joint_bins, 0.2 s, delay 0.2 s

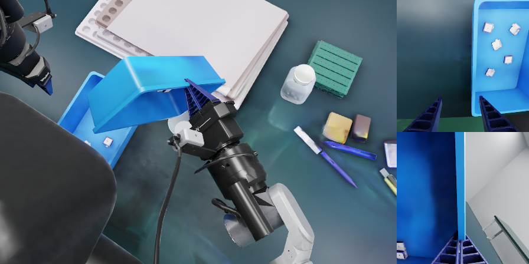R joints -27 -54 50 -113 -16 -12 -107, 388 23 262, 43 90 5, 62 -34 71, 3. L joints -6 78 -1 -128 83 91 43, 244 315 166, 1 -11 -99, 11 -99 11, 47. Camera 125 -171 943, 27 17 -95, 54 -84 0

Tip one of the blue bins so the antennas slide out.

132 130 127 135 129 115 126 0 128 128 128 128 128 128 128 114
